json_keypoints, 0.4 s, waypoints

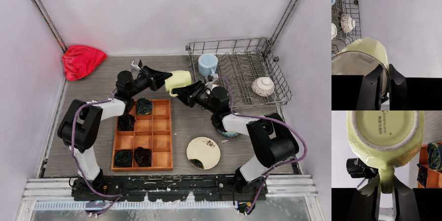R 349 -39 212, 65 76 -5, 0 -7 -100, 14. L 409 -7 249, 57 -82 5, 2 7 100, 5. Camera -170 -5 965, 49 1 -87, -1 -100 -2
{"right": {"points": [271.3, -130.4, 218.1, 349.2, -38.2, 229.0, 349.2, -40.4, 195.3]}, "left": {"points": [340.6, 91.8, 242.8, 408.9, -6.0, 261.1, 408.3, -7.9, 236.1]}}

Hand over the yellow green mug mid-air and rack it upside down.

{"right": {"points": [272.4, -132.3, 232.6, 349.0, -40.5, 246.5, 351.0, -41.3, 226.7]}, "left": {"points": [340.4, 92.9, 226.9, 410.8, -5.1, 248.8, 406.2, -6.7, 199.1]}}
